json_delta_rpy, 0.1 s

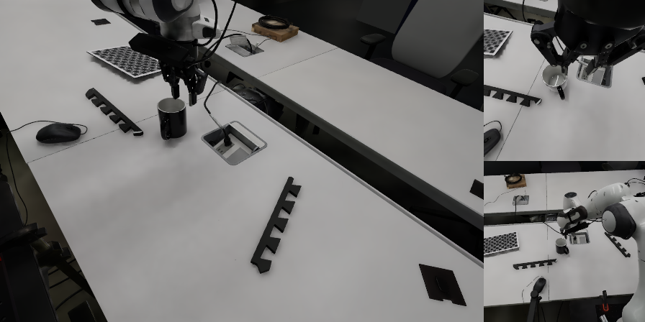R 614 243 148, -2 -1 -100, 32 -95 0, 50. Camera 296 -299 552, 51 48 -71, 75 -65 10

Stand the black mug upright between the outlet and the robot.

{"arm": {"position": {"x": 0.1, "y": 2.8, "z": -1.0}, "grip": 0.57}}
